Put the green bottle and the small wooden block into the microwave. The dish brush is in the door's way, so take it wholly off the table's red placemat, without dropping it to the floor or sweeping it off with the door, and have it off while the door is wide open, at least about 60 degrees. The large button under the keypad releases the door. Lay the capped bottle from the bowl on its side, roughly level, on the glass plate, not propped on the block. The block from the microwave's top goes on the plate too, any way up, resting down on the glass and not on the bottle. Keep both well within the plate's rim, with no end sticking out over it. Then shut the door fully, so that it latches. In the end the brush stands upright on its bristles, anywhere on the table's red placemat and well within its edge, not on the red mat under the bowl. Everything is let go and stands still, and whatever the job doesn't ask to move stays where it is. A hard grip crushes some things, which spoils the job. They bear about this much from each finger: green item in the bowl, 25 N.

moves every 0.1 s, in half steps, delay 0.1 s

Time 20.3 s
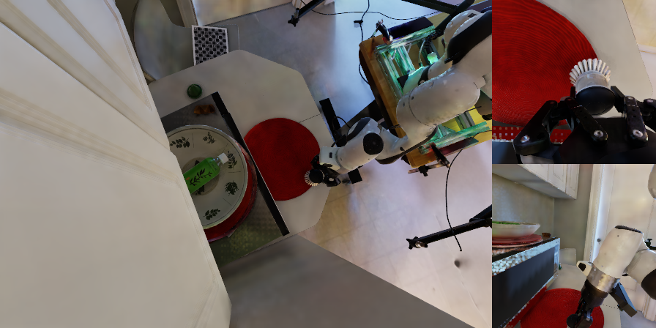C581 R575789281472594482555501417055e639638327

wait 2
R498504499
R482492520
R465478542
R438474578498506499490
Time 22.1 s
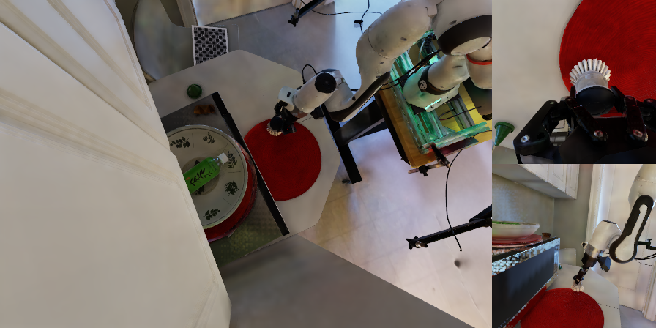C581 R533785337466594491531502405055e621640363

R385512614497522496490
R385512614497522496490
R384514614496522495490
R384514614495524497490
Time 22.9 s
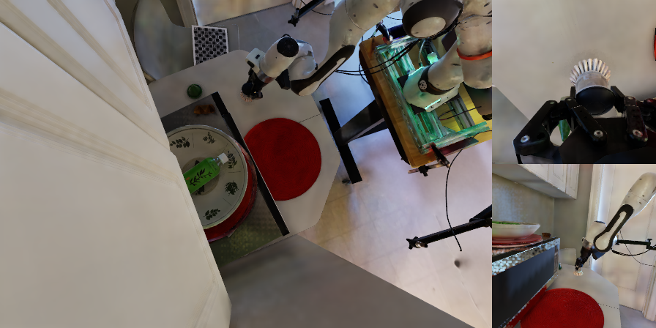C581 R504786375465594500511504401055e612653380

R447564530492508498490
R464560512492506498490
R474552501492504498490
R479532497492504498490
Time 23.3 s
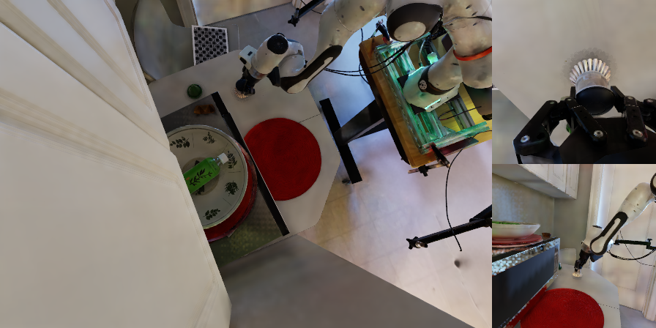C581 R498794381466594500508503400055e609662383

R481516496494504499490
R483504497494504499490
R486500497494504499490
R490502497494504499490
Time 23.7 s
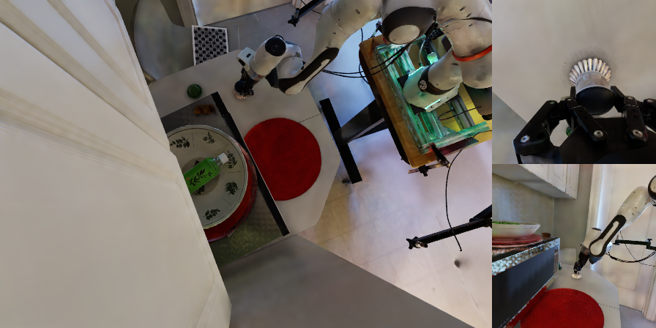C581 R497797381466594500508503400055e607665384

R490504497495504497490
R494504499495502497490
R496504500
hold
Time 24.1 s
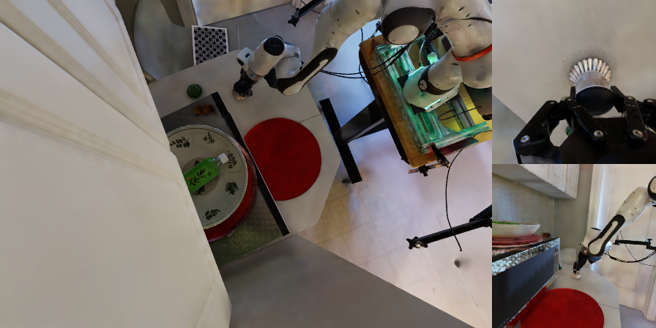C581 R496797380466594499507501400055e607666384

hold
hold
hold
hold
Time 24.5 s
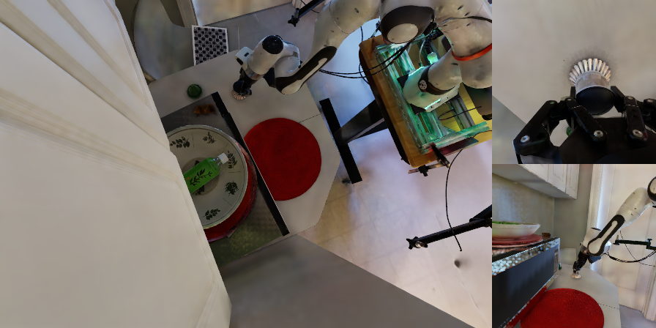C581 R495797381466594498507500400055e607667385

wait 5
R503500499500500500514
R503500499500500500514
R503500499500500500514
R503500499500500500505
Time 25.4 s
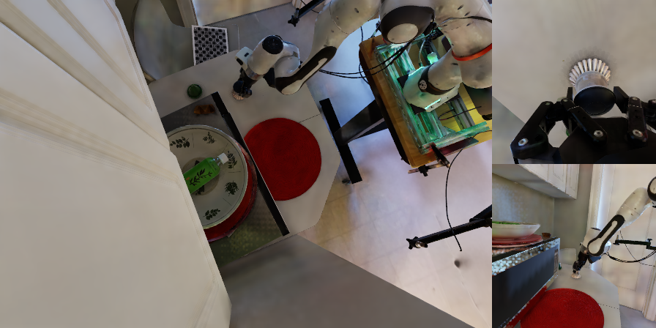C581 R495797381466594498507500400066e607667385

hold
hold
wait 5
R511472501500500500515
R519448504500500500515
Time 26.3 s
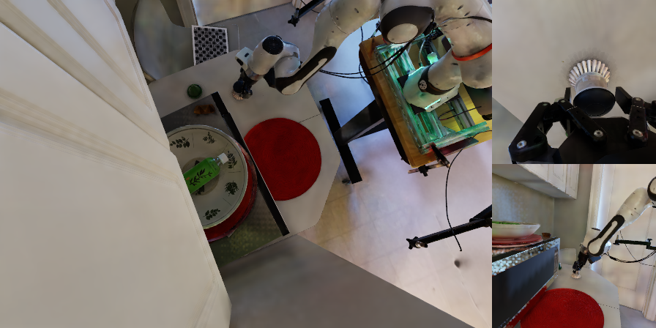C581 R496797381467594498507500400070e607666385

R523404504500500500515
R526368503500500500505
R528352491499496502496
R531352478498490503493
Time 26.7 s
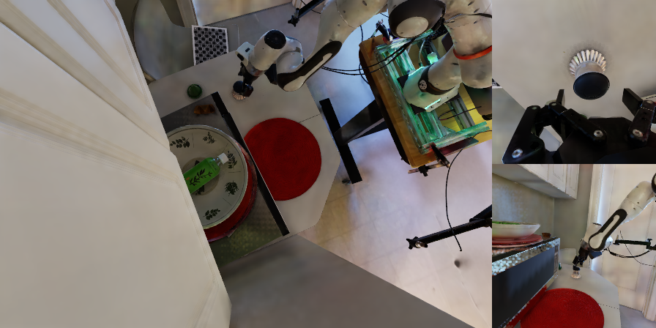C581 R495786381465594497507500400085e610659385

R526410450496476511479
R521468427494464519484
R512516413490458526471
R502542407489456533482
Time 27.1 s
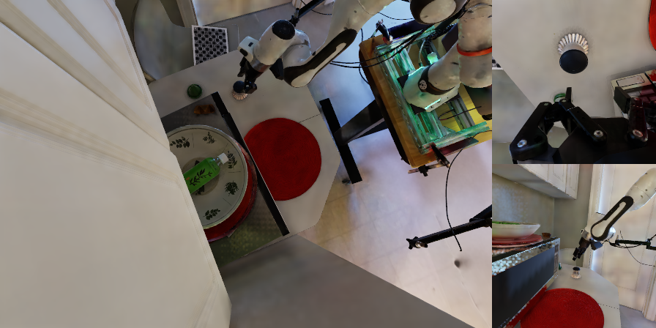C581 R497772372460591491519499402065e616649387

R488548406487454536468
R478546408488454537476
R469554416487458536471
R461564426488464534480
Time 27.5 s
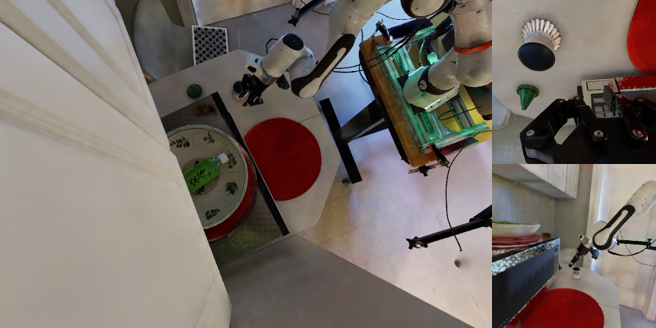C581 R499779357452584475543498410034e613658394

R452574450489478528477
R445582471492488523483
R442582486493496517487
R440576489494500515494
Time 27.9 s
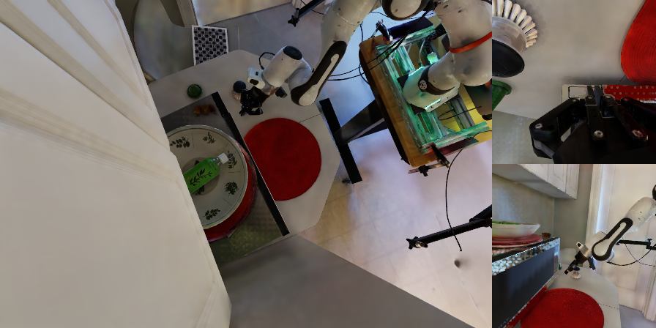C581 R497791348448578464555498416008e610673400

R435552489497502514493
R432534487498502512500
R433514485499502511500
R435504484500502509500
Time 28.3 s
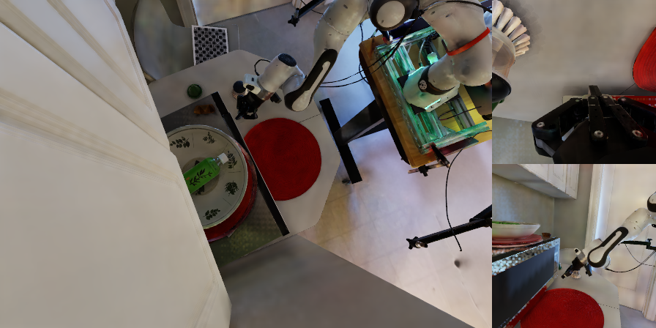C581 R492799346446575462555498416001e608685399

R442502488
R446502490
R459504495
R468506500
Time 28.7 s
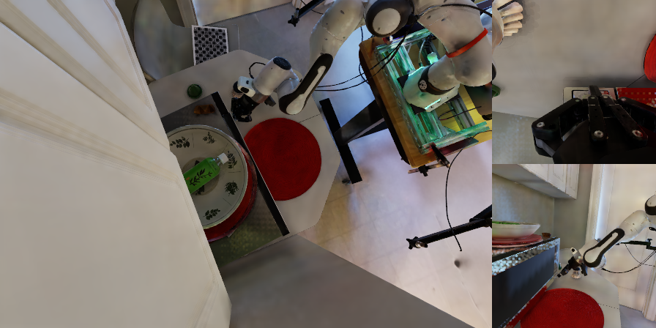C581 R485798343444574462555499416001e606689396

R479510504
R484510505
R485508506
R485508506
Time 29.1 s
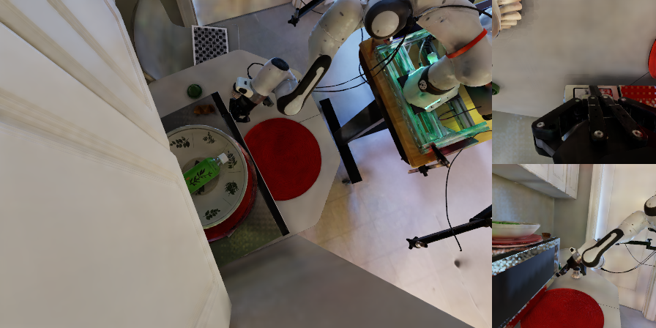C581 R484798343444573462555499416001e606690395

R486506504
R487504502
R491500500
R494498499
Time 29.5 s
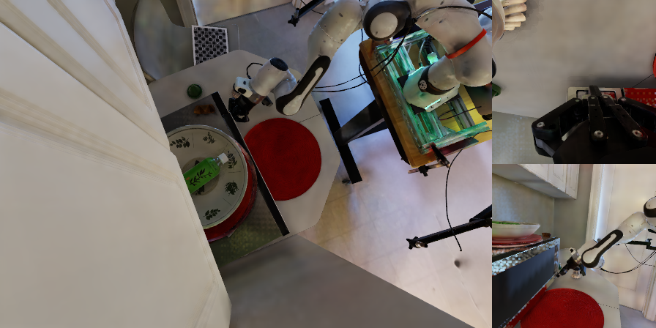C581 R483799343443574463555500416001e606691395

R497496498
hold
hold
hold
